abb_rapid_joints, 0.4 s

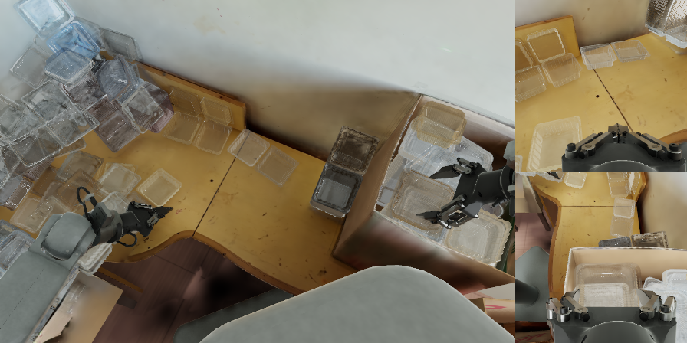R joints -3 -54 -22 127 63 -33 -64, 236 -402 413, 35 24 -90, 68 -73 7, 85. L joints 10 -37 45 -88 -40 19 34, 505 88 118, 25 -70 -67, -94 -34 0, 0. Camera 99 -9 1080, 40 -15 -90, -35 -94 0
T_ROB_R: MoveAbsJ [-3.5,-53.5,-22.3,127.5,62.9,-33.4,-63.7], vmax, fine, tool0;
T_ROB_R: g_MoveTo 85.2;
T_ROB_L: MoveAbsJ [9.6,-37.0,45.0,-88.5,-40.1,18.7,34.1], vmax, fine, tool0;
T_ROB_L: g_MoveTo 0.0;

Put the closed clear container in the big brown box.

T_ROB_R: MoveAbsJ [-4.0,-53.9,-22.1,127.5,63.0,-33.4,-63.6], vmax, fine, tool0;
T_ROB_R: g_MoveTo 89.4;
